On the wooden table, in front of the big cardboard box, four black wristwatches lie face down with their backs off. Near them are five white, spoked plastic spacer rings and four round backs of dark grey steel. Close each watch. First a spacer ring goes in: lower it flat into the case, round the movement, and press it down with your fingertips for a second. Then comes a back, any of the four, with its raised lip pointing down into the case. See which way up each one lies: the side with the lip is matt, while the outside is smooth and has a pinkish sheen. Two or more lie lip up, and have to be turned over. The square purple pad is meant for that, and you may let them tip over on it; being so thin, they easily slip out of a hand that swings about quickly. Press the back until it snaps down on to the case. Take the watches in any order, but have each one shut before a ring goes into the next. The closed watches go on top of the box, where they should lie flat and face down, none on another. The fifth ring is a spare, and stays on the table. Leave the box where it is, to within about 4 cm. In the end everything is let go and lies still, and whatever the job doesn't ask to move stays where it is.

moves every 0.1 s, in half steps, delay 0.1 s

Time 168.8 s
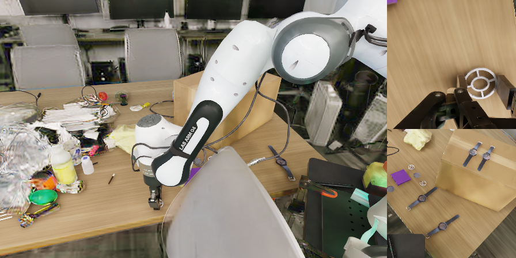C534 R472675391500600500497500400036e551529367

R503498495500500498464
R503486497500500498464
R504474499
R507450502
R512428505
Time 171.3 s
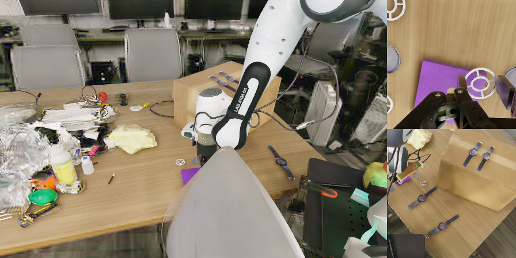C534 R516666420501600499540499408036e572508387

R570484526500482502490
R581484527500478502490
R565484523500484502490
R568484526500484502490
R573484527500482502490
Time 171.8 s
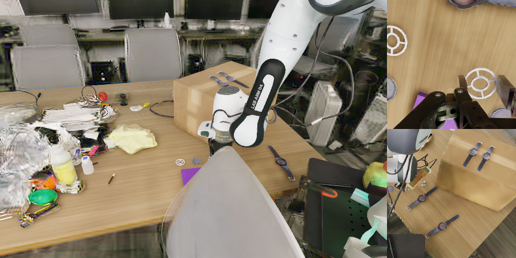C534 R529667423501600499550499413036e578506392

R583484529502480501490
R566484525502484501490
R571484528502484501490
R574484531502482501490
R585484537502480501490
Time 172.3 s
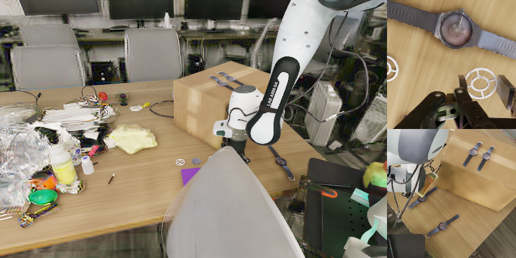C534 R542667426500600498559498419036e584504396

R568486533504484501490
R575486535504484501490
R577486535504482501490
R585486537502480500490
R568486533502484500490
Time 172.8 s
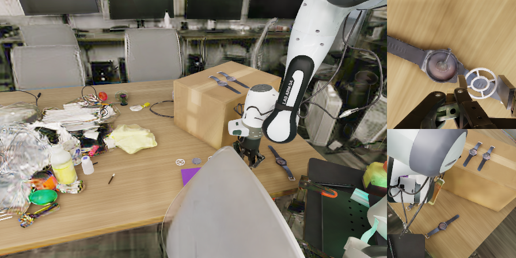C534 R556667430500600498570498428036e592503400

R573486536504484501490
R575486537504482501490
R588486538504480501490
R570486534504484501490
R575486535504484501490
